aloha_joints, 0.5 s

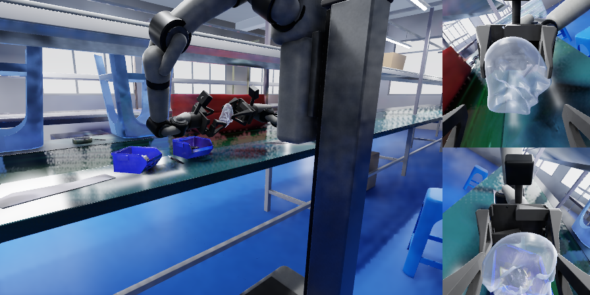R joints 30 31 -11 -128 -1 -32 -68, 285 48 168, 0 100 0, 87 1 50, 63. L joints -37 51 -80 -72 5 -77 -10, 299 94 146, 1 -100 0, -87 -1 -49, 87. Camera -455 676 237, 76 -61 -21, -62 -78 0
[-0.648, 0.893, -1.404, -1.251, 0.090, -1.346, -0.176, 0.96, 0.526, 0.536, -0.196, -2.232, -0.021, -0.555, -1.184, 0.70]

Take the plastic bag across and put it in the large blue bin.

[-0.641, 0.856, -1.404, -1.302, 0.076, -1.259, -0.158, 0.98, 0.526, 0.535, -0.196, -2.231, -0.021, -0.555, -1.185, 0.64]
